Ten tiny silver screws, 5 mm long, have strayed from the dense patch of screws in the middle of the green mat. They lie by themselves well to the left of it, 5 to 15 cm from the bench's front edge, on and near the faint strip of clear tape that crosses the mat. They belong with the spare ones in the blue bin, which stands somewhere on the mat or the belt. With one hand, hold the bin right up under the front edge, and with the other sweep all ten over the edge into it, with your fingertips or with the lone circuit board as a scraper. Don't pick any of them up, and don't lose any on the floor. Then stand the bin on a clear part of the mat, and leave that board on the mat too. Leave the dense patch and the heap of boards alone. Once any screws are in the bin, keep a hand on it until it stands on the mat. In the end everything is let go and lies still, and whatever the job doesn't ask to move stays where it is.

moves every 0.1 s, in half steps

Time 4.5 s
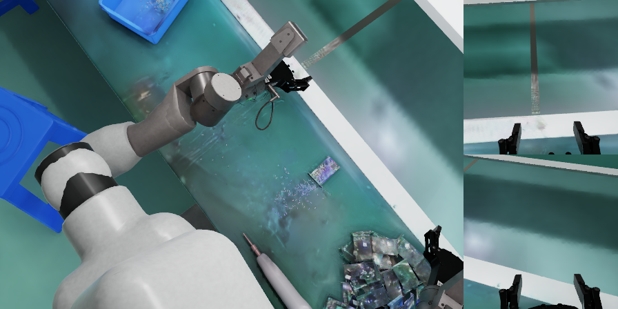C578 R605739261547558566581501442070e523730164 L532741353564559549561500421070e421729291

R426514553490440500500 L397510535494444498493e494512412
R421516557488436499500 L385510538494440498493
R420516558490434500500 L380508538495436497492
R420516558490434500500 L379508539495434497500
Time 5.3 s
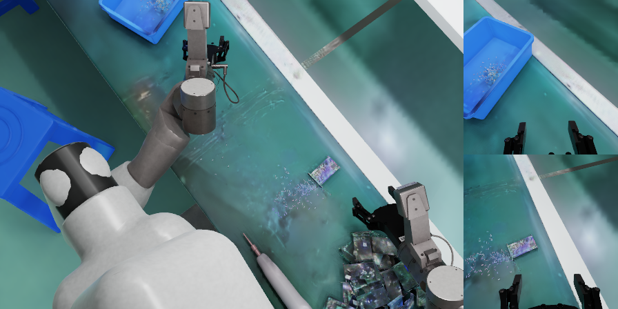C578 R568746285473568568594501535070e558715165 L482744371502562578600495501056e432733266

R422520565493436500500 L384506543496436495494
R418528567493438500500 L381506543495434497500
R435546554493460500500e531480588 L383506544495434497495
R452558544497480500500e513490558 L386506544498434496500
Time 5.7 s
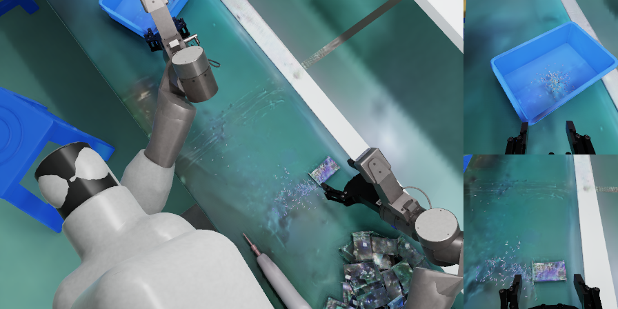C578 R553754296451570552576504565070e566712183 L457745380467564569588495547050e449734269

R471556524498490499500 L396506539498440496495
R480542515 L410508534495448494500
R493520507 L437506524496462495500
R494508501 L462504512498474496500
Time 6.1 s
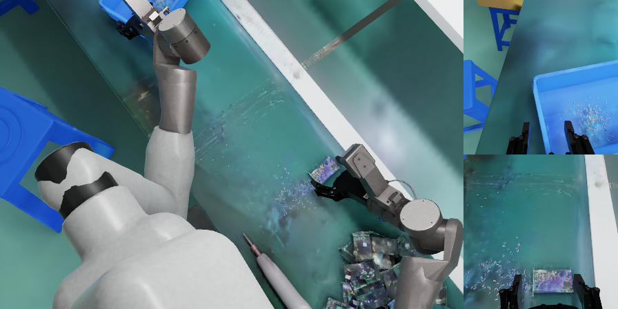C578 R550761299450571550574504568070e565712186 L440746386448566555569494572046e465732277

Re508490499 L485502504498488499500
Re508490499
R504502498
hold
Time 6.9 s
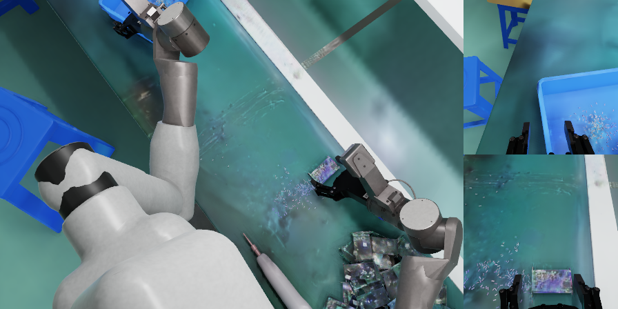C578 R550762300450571550574504568070e566712187 L438748386446567551564494576046e468731280

R500520517 L482540512500486500500
R500520514 L480554515500486500500
R498512506 L487550508499492502500e508498503
R498502503 L495536504e511496495
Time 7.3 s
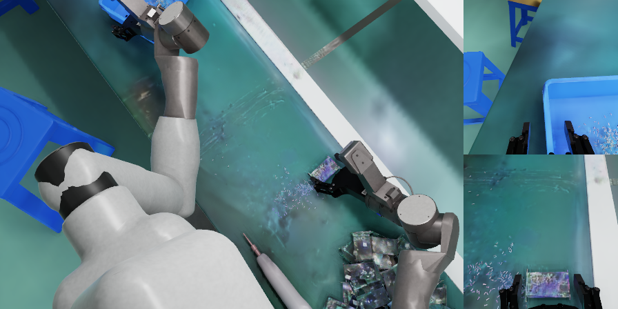C578 R550765301450571550574504567070e565712189 L435757388441566547558494581046e468731282

Re508492499 L504522498
Re508492499 L501506498
L500500500
hold
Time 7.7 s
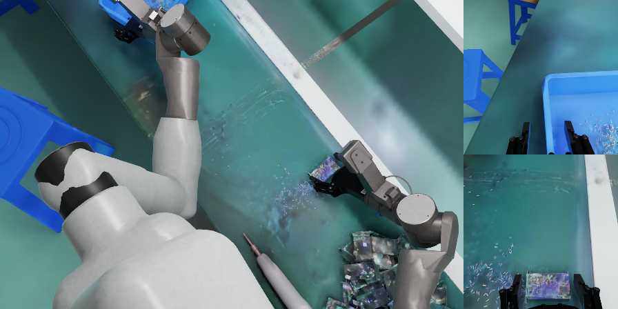C578 R550765302450571550574504568070e566711189 L435759388442567546558494581046e469731281

hold
hold
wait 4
R498502499
R498504496
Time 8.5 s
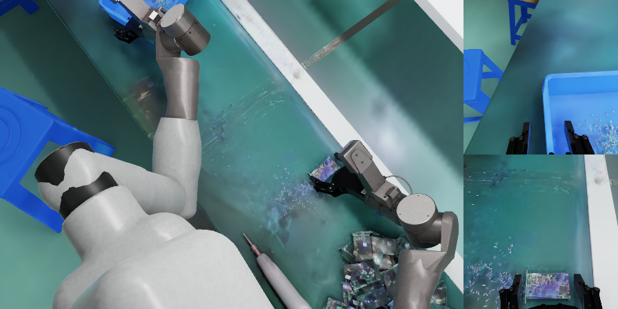C578 R550765302450571550574504568070e566711189 L435759388442567547558494581046e469731281

R497506498
R497510498
R498512499
R497512500
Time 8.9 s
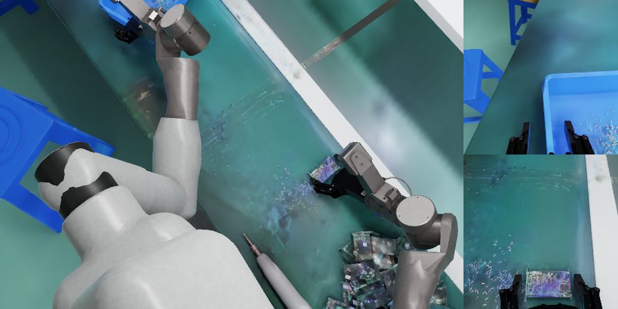C578 R550767301450571550574504568070e566711189 L435759388442567547558494581046e469731281

R496512502
R494512501
R496512499
R497512500
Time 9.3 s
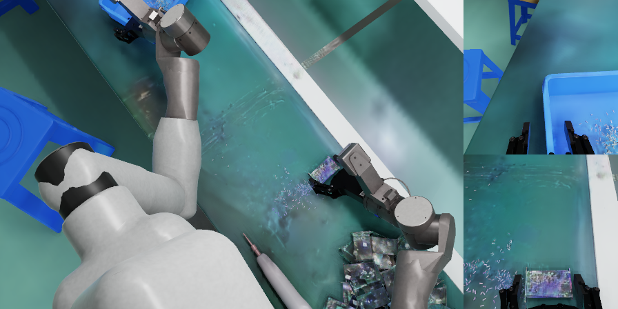C578 R550769301450571550574504568070e566712189 L435759388442567547558494581046e469731281

R497512500e504496501
R497512500e504496501
R500512500
R501514498
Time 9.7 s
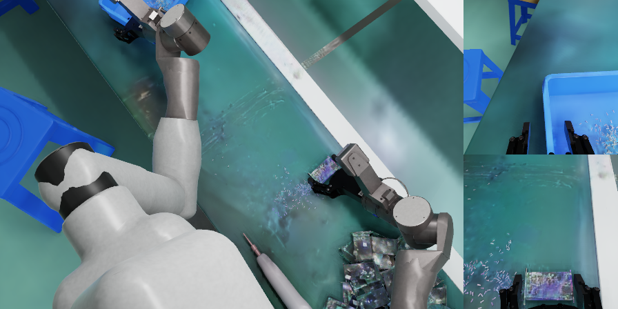C578 R549770302450570551573503568070e566711190 L435759388442567547558494581046e469731281

R500500500500500500500
R500500500
R500500500
hold
R500498500502500497500 L500504500500500500460
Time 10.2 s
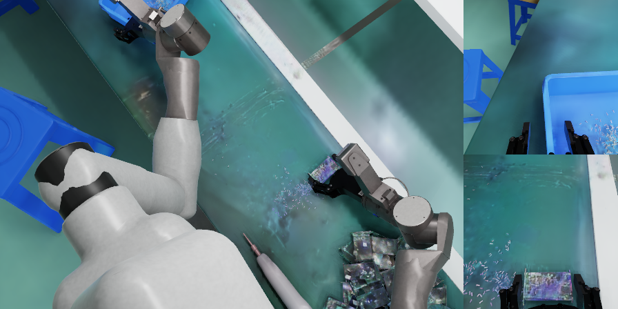C578 R550770302450570551573503568070e566711190 L435759388442567547558494581040e469731281

R500496500503502492500 L500508500500500500460
L500508500500500500466
R497500498 L498504499498500499486
R500504497500500500479 L498502499498500499491
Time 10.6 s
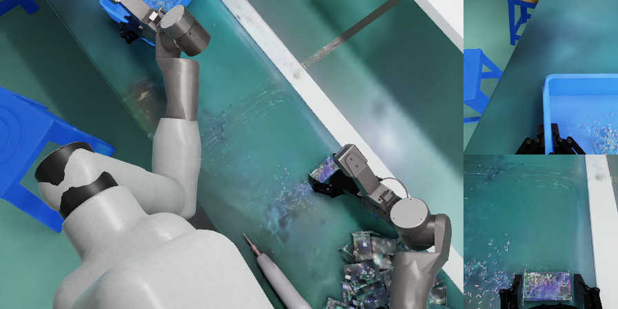C578 R550769302452571552574500567070e566711188 L435759388442566547558494581009e468731281

R498504499500500500479 L500502500500500500491
R498502499500500500486 L500502500500500500491
R500502500500500500486
R500502500500500500486
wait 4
R500484500 L500486500500504500491
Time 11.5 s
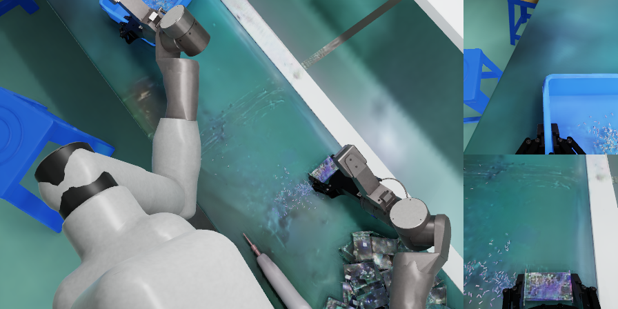C578 R550769302452571552574500567063e566711188 L435759388442567547559494581009e468731281

R500468500 L500470500500506500491
R487456508 L498460496501516498491
R477452515 L497458493503526500491
R439470535 L489466480503542502491
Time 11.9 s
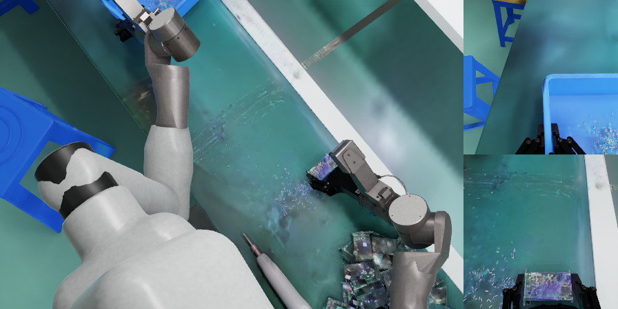C578 R546763304453571552575500567063e566711189 L436754387452568555571494570009e462732276

R409488553504498498490 L488474472502556501491
R378502558503496500490 L478480462502562504491
R373506562504496501490 L474484460502562504491e324482412
R377506560 L468488458501556506491e308458425
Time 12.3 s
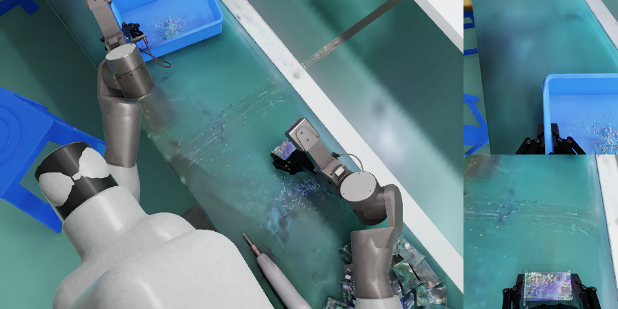C578 R525764316454571554574497567063e560716199 L435752381483568571595491531009e435731260

R383508554 L468488462503552510491
R416504539 L471492462503548507491
R443500526 L473496462501544506491
R476500513 L472496460501542506491e361372461
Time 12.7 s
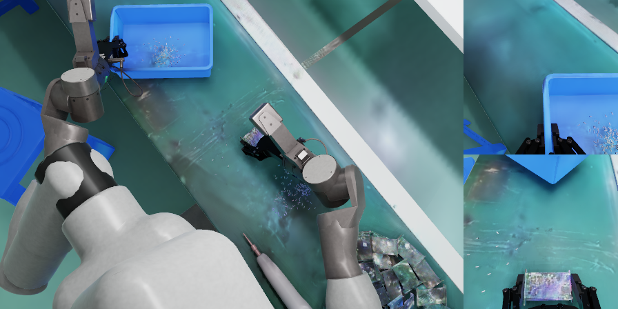C578 R511765322453571553574498568063e553718207 L433752374506567574600492500009e407718249

R488498504 L474496457501542506491e375356468
L470500449500542507491
L472502443498542506491
L467502435499542504491
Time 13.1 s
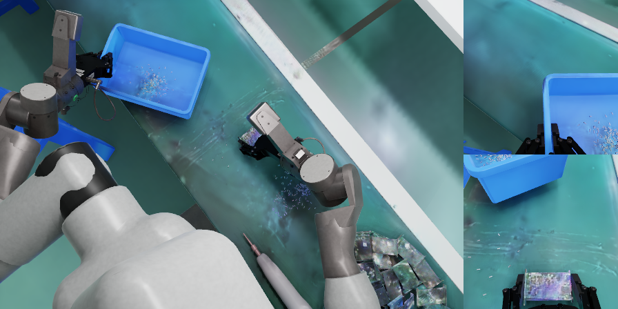C578 R510765323453570553574498568063e552718207 L429751363532566568593492464009e388688242

L468502428499544504491
L460506411499542504491
L458506400499542504491
L456510386498542503491e524448456
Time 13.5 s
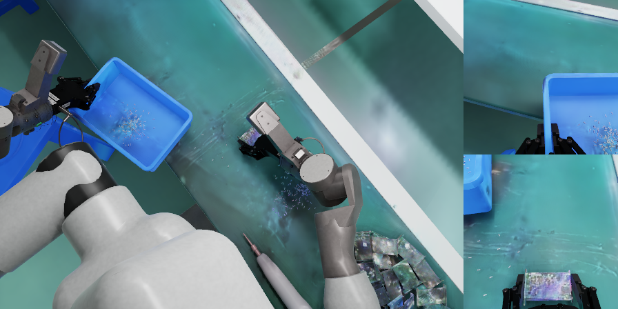C578 R510765323453570553574498568063e552718207 L424751344552566554576494435009e386669235

L458510380499544502491e530472458
L471524403500532500491
L487540422499520502491
L519570432500510500491e523534477
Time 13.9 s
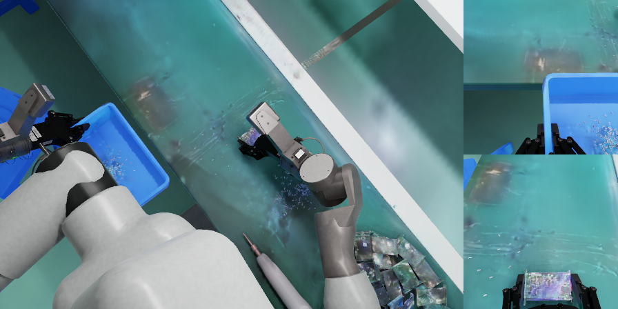C578 R510765323453570553573498568063e552718207 L419758324561568541560495420009e391668230

Re509492501 L534594441e527550480
Re512492501 L551604448
R506502499 L554606445
R504502498 L552594451e496534512
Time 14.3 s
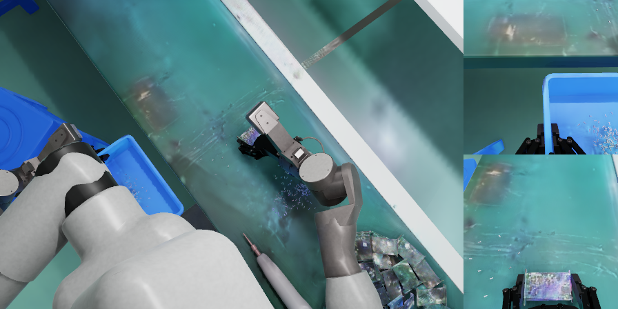C578 R510765323453570553573498568063e553717208 L426779313561568542560495420009e395677227

L551582460e485526524
L556554476
L564528496
L566506515e480506525
